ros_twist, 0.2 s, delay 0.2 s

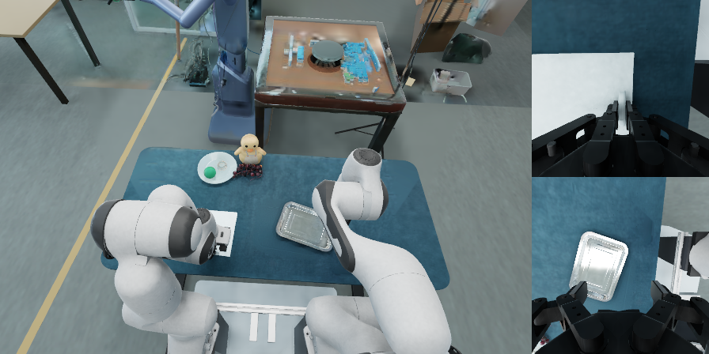R 332 -250 324, 2 -1 -100, -100 -1 -2, 81. L 291 216 21, 0 0 -100, -100 8 -1, 9. Camera -128 0 1212, 56 0 -83, 3 -100 2

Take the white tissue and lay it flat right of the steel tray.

right_twist: {linear: {x: 0.055, y: 0.117, z: -0.009}, angular: {x: 0.34, y: -0.04, z: 0.02}}
right_gripper: {position: 0.055}
left_twist: {linear: {x: 0.066, y: -0.020, z: 0.127}, angular: {x: 0.00, y: 0.00, z: 0.00}}
left_gripper: {position: 0.000}
